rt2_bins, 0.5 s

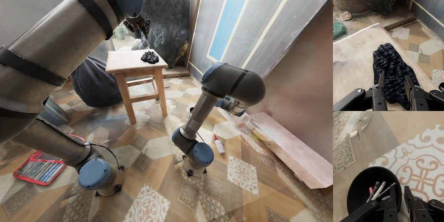R 502 -509 38, 37 51 -77, 46 -83 -33, 17. L 539 -4 652, 65 -29 -70, -41 -91 0, 34. Camera -146 -10 747, 67 -16 -72, -18 -98 5

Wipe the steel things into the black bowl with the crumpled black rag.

0 118 115 160 128 128 128 205 128 128 128 128 128 128 152
